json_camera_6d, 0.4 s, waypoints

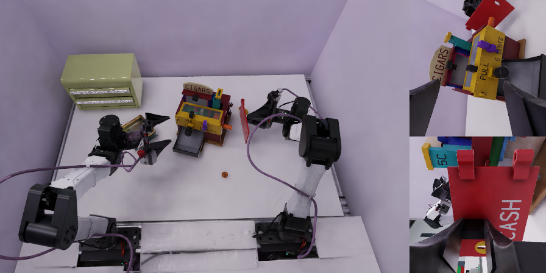R 177 -76 1000, -96 -23 14, 3 42 91, 28. L -128 -20 877, 97 -14 21, 2 88 48, 86. Camera 958, 1 -51 -86
{"right": {"position": [0.177, -0.076, 1.000], "rotation": [0.272, -0.876, 0.397, 0.034, 0.421, 0.906], "gripper": 0.028}, "left": {"position": [-0.128, -0.020, 0.877], "rotation": [0.255, 0.462, -0.850, 0.021, 0.876, 0.482], "gripper": 0.086}}

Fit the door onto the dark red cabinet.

{"right": {"position": [0.168, -0.090, 1.020], "rotation": [0.229, -0.853, 0.468, -0.001, 0.481, 0.877], "gripper": 0.000}, "left": {"position": [-0.129, -0.020, 0.877], "rotation": [0.255, 0.461, -0.850, 0.021, 0.876, 0.481], "gripper": 0.087}}
